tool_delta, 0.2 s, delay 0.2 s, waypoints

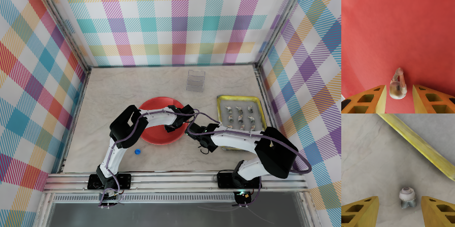R 183 893 366, 27 87 40, 67 13 -73, 44. L -45 922 489, -30 83 47, 27 55 -79, 27. Camera 946, -2 86 50, 100 2 0

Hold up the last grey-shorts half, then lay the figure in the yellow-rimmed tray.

R488505516495505494508 L500500500499501500499
